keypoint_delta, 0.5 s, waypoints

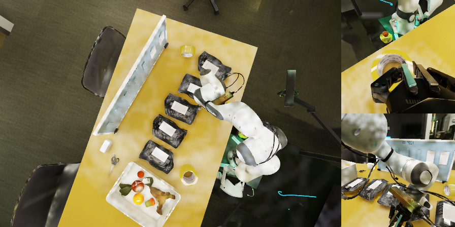R 321 1386 102, 37 71 -61, -85 -1 -52, 23. Camera 1432, 0 100 7, 100 0 0

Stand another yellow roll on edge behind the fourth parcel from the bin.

R392373528442558582478564614
